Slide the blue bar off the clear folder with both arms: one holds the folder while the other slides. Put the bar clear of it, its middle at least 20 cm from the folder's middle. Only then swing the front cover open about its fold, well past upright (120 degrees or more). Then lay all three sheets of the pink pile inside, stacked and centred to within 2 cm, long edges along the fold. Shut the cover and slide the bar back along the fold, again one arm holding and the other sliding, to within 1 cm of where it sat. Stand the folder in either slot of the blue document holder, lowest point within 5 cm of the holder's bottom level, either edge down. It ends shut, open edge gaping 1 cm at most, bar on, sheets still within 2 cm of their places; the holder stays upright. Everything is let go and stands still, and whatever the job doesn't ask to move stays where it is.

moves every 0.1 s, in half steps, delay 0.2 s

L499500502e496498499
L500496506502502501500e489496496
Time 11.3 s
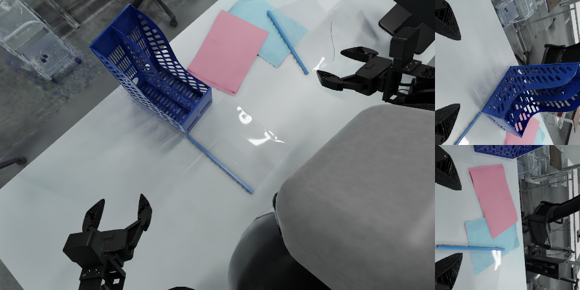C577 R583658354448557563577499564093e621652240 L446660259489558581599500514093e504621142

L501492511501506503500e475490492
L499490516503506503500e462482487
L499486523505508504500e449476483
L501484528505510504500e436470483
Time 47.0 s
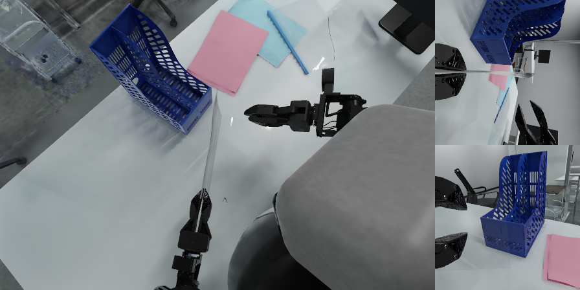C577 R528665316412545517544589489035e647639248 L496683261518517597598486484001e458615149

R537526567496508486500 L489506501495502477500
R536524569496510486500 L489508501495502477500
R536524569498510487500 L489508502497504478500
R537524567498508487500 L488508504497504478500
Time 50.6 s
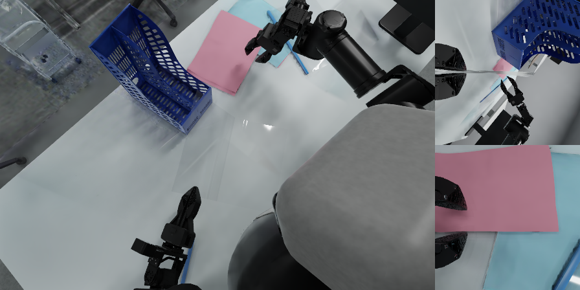C577 R537705385467593515584536459035e608632308 L490688263531514594579441482001e450615156

R504502501
R504502501
hold
hold
hold
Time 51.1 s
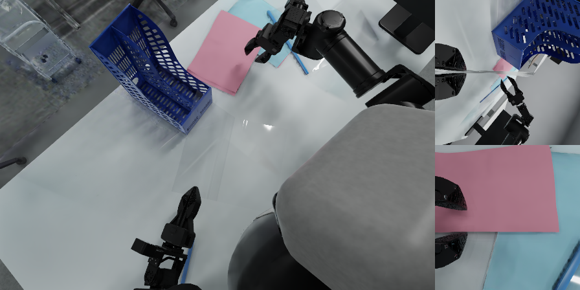C577 R538705385468593516584536458035e608632308 L490688263531514594579441482001e450615156

R501506498
R499510497
R497510497
R497512495
R497514495
R497514495
R497512495498498499500
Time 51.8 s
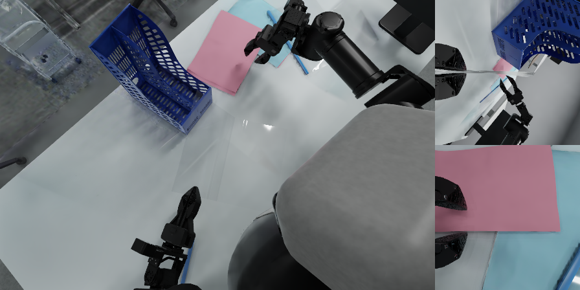C577 R537707385468593516584536459035e607632308 L490688263531514594579441482001e450615156

R499512496
R498508499
R496510499
R496510499
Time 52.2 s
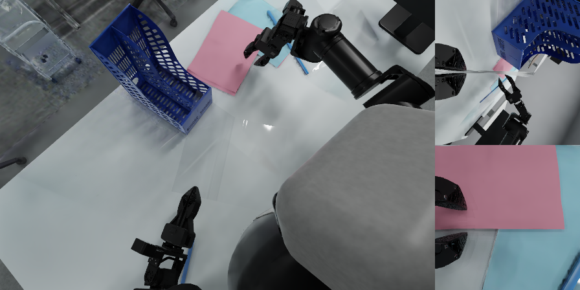C577 R537710384468594515584535459035e606632308 L490688263531514594579441482001e450615156

R499508497
R500508500
R498510499
R499508497
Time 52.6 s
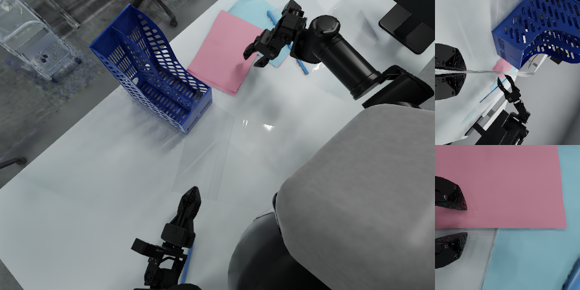C577 R537711384468594515584535459035e606632308 L490688263531514594579441482001e450615156

R498508499
R498510499
R499508497
R499508497
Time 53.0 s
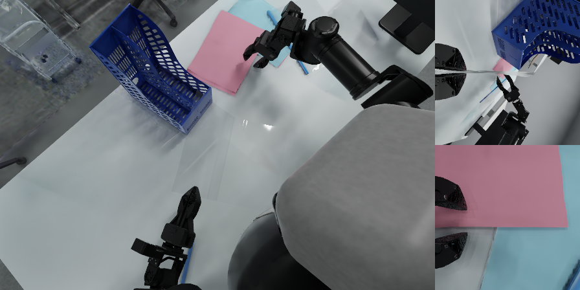C577 R537713384468594515584535459035e605632308 L490688263531514594579441482001e450615156

R499512497
R500500500
R500500500
hold
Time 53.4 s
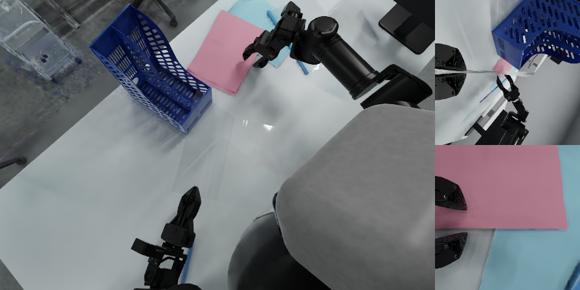C577 R537713385468593515584536459035e605631308 L490688263531514594579441482001e450615156

hold
hold
hold
R501506498
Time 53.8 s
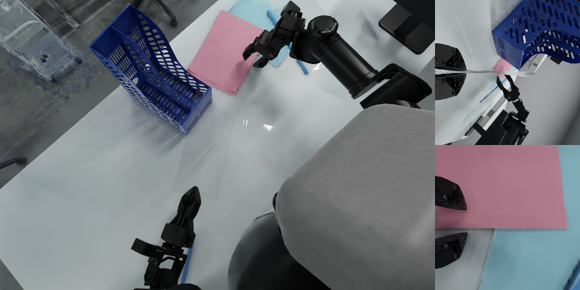C577 R537713385468594515584535459035e604631308 L490688263531514594579441482001e450615156

R501508498502500501492
R501512498502500501492
R501512496500500500488
R504512493498500499492
R507510492498500499490
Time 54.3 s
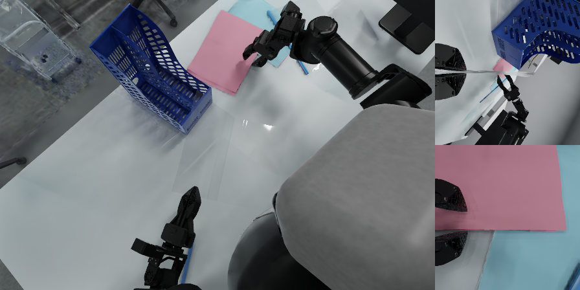C577 R536713386467593516584537460028e605631308 L490688263531514594579441482001e450615156

R506508494498500499493
R506510494498500499491
R506510494498500499493
R506508494498500499491
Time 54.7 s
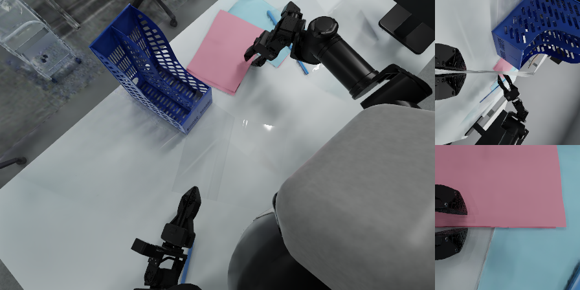C577 R537714385467593516584537460017e605631308 L490688263531514594579441482001e450615156

R506508494498500499494
R504508493
R504508495
R504508495
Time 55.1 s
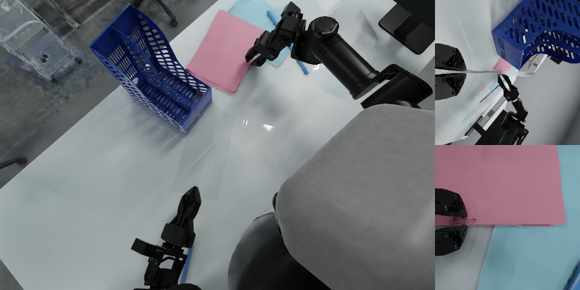C577 R537714385467593516584536460012e605631308 L490688263531514594579441482001e450615156

R504508495
R504506495498502499488
R504506493498502499488
R504504495500500500489
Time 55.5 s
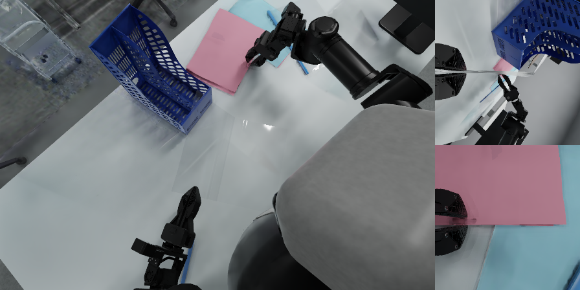C577 R537714385467593515584537459011e605632308 L490688263531514594579441482001e450615156

R504504495501500498490
R504506495499500497490
R504506495
R503506497
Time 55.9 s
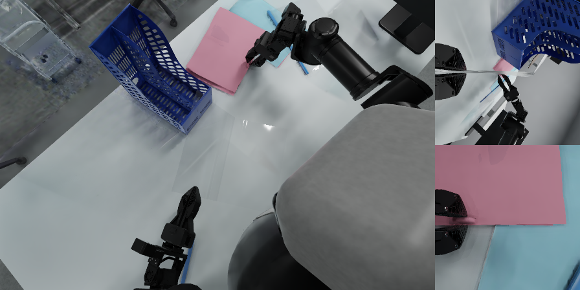C577 R537714385467593516584536459011e605632308 L490688263531514594579441482001e450615156

R503506497
R503504497
R500500500
hold
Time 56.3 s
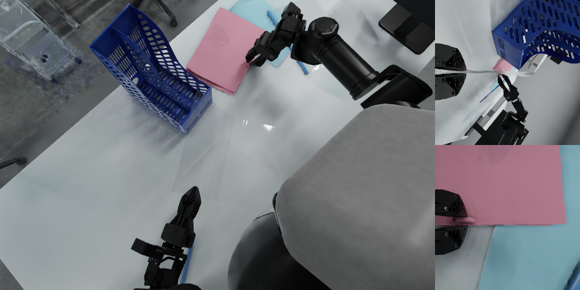C577 R537714385467593515584536459011e605632308 L490688263531514594579441482001e450615156

hold
hold
hold
hold
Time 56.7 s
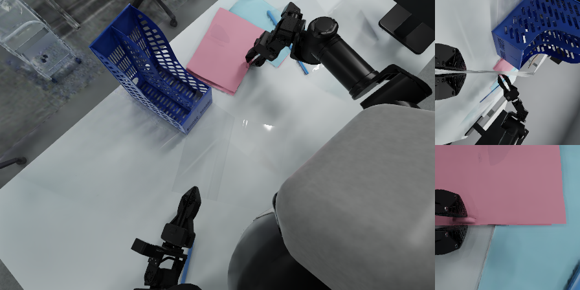C577 R537714385468593515584536459011e606632307 L490688263531514594579441482001e450615156

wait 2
R509488499505500510490
R518476496508500520490
R538470494510500520490
R544468494509500518490
R549472491508500515490
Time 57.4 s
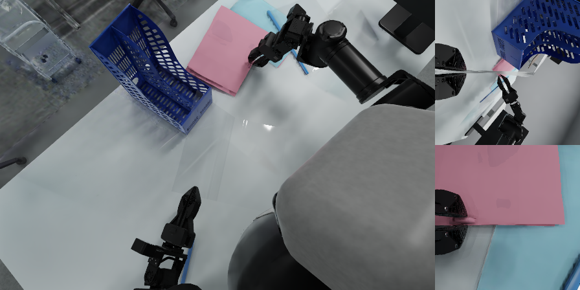C577 R542710383458589519580546461011e615634303 L490688263531514594579441482001e450615156

R549476491507500511490
R542480493506500508490
R522484497
R517486499
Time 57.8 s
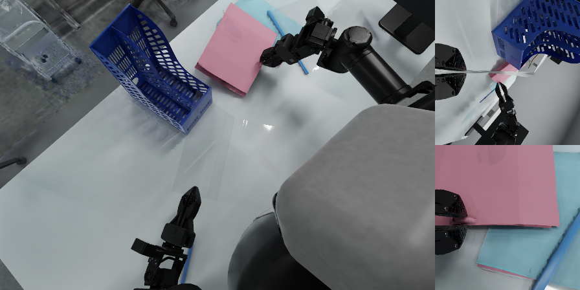C577 R550707381452585522576553463011e625635299 L490688263531514594579441482001e450615156

R515484499503500505490
R522486499503500505490
R517488499
R512488502503500503490
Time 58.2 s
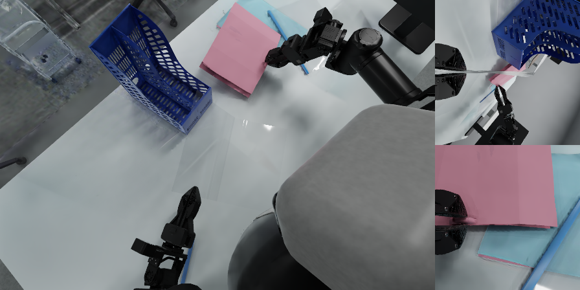C577 R554706380450584522575554463010e629635297 L490688263531514594579441482001e450615156

R510486501
R510488501503500503490
R510488501
R510488501503500503490
